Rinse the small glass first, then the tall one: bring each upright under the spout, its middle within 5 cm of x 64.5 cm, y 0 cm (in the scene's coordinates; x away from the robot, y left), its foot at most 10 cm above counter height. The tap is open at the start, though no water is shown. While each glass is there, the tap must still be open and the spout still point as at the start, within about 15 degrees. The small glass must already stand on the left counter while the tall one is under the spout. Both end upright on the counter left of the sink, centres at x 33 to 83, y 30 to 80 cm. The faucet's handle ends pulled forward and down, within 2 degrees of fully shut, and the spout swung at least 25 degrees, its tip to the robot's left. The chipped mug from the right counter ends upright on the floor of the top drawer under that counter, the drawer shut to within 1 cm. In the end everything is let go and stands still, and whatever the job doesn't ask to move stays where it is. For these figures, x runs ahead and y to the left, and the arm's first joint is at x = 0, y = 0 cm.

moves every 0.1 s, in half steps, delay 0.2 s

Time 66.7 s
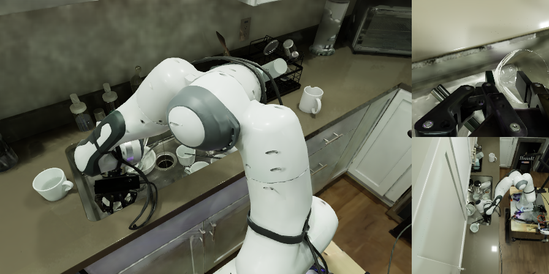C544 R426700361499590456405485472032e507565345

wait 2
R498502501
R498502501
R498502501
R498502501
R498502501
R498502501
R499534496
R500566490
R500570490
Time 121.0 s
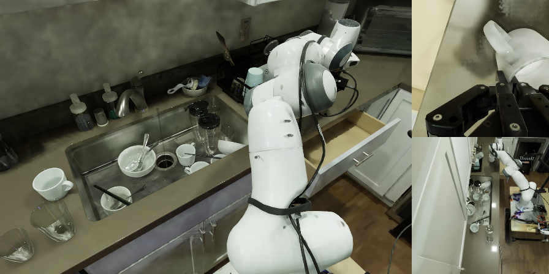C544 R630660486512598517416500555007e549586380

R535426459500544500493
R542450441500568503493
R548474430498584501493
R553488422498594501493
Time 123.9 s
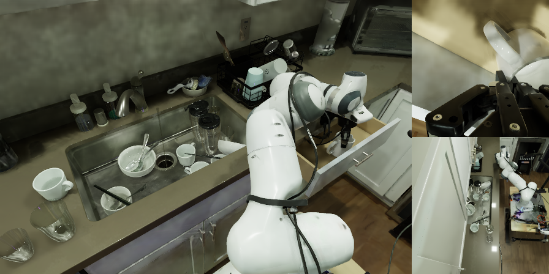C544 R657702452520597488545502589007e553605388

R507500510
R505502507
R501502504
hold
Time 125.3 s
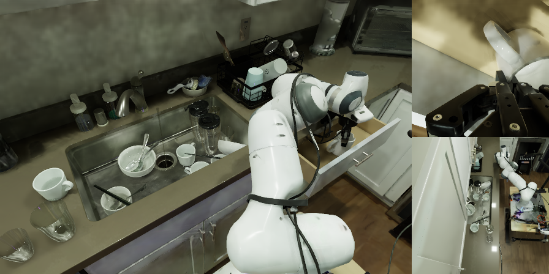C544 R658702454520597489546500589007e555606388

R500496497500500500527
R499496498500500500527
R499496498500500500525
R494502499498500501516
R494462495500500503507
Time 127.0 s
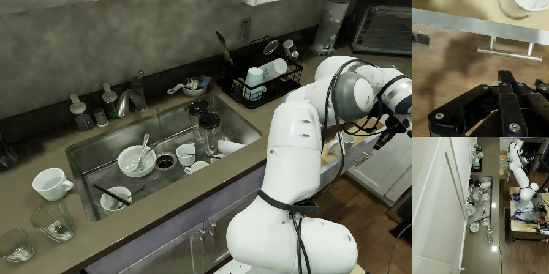C544 R674686427491599512577499564001e571590376

R472598534526498513500
R467564555525498512500
R461536566524500510500
R456518577525502512500
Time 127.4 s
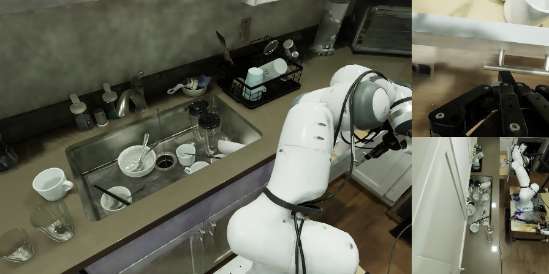C544 R668699432479594527577499563000e578592374

R455508583526502513500
R442506599533502516500
R429506618538500520500
R421506628539500521500
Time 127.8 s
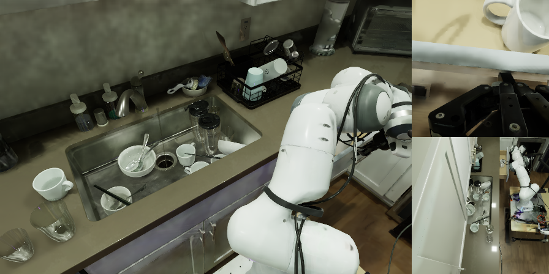C544 R662700441473589537578497562000e579593374

R418506630539500524500
R427506619534500520500
R437508602530500518500
R458512573519500513500
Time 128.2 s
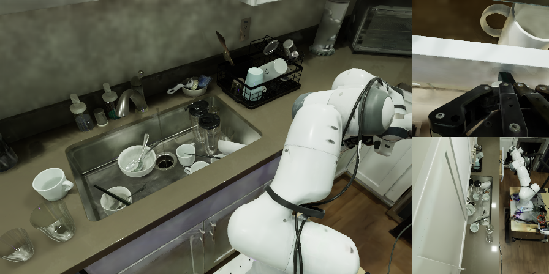C544 R650700459464577553579494562000e580594374

R476518546511500509500
R489524530506500505500
R495528521
R496530515
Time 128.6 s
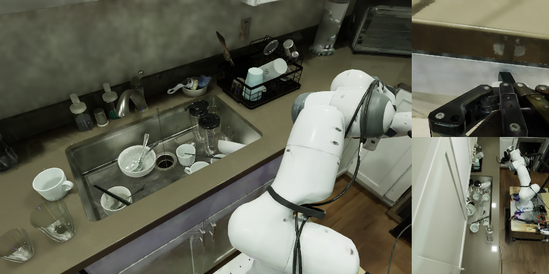C544 R644698469459570559578493562000e580595374

R496530515
R496530515
R496530515
R496530515
R495530513
R495530513
R495528513
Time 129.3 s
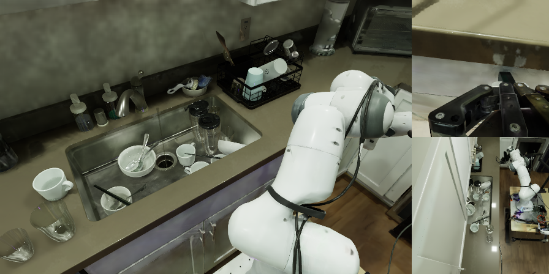C544 R644698470459569560578493562000e581595375

R494526512
R494522512
R492516510
R491514511
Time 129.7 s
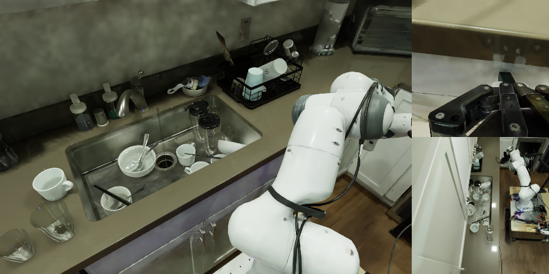C544 R644700470459569560579493561000e581596375

R491512511
R491512511
R491512511
R491512511
R491512511
R491512511
R491512511
R491512511
R491512511
R497496475501500502514
R503480442501500502512
R509466411501500502531
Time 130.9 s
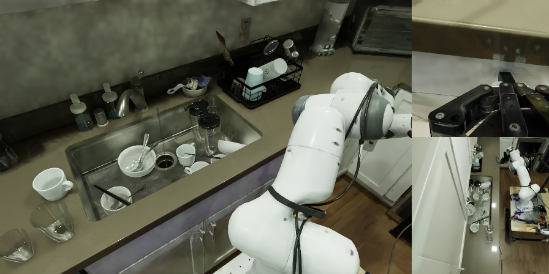C544 R644700470459569560579493561003e582596375

R515454382501502502522
R509460391498502501531
R500472412497500500521
R488488438496500501513
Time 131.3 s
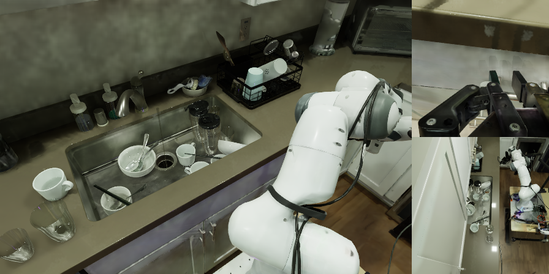C544 R648695463459567562579492561032e582593372

R483500451494498499500
R484508455492498499500
R486510459492498499500
R489506464494500499500
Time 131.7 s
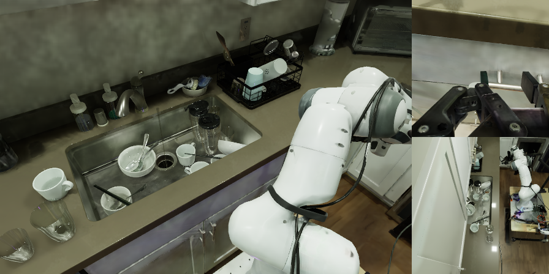C544 R647693459459566563579492561045e582589370

R493504473
R499504481
R503504491
R505506497
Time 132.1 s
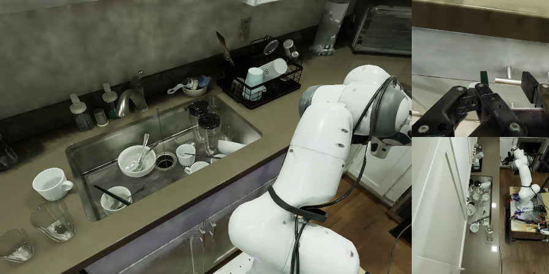C544 R645693455458567561579494561045e581587369

R504506502
R505504504
R505502504
R505502504
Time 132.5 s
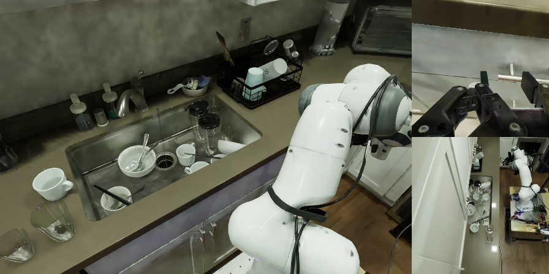C544 R645693454459568561579493561045e581586369

R504502502
R504502502
R504502502
R502502503
R502502503
R502502503
R502502503
R502502503
R502502503
R502502503
R502502503
R502502503
R502502503
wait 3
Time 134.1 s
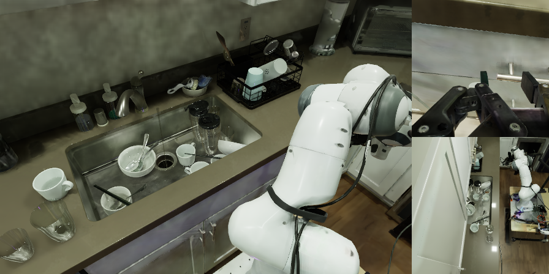C544 R646694455459568561579493561045e581586369

hold
hold
hold
hold
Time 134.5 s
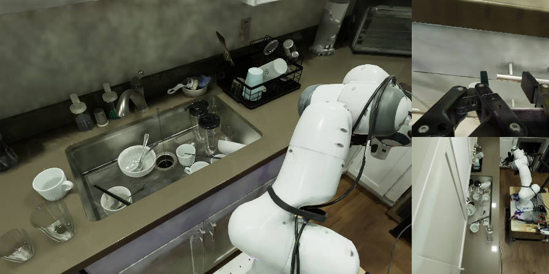C544 R646694455459568561579493561045e581587369

done
